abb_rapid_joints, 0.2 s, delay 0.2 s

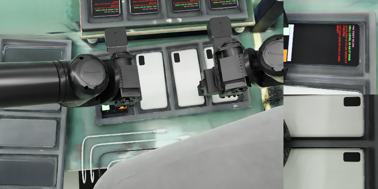R joints -63 -44 103 -101 -133 21 -57, 316 -148 29, 2 0 -100, 4 -100 0, 11. L joints -68 32 -113 -99 145 3 67, 311 101 27, 2 12 -99, 5 -99 -12, 62. Camera 150 46 929, 19 -1 -98, -8 -100 0
T_ROB_R: MoveAbsJ [-62.5,-43.9,102.7,-100.7,-132.7,20.6,-57.4], vmax, fine, tool0;
T_ROB_R: g_MoveTo 11.3;
T_ROB_L: MoveAbsJ [-68.2,31.5,-113.3,-99.2,144.5,2.7,67.1], vmax, fine, tool0;
T_ROB_L: g_MoveTo 62.3;

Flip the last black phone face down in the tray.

T_ROB_R: g_MoveTo 0.0;
T_ROB_L: MoveAbsJ [-67.8,31.1,-113.5,-98.5,144.4,2.9,66.4], vmax, fine, tool0;
T_ROB_L: g_MoveTo 62.5;
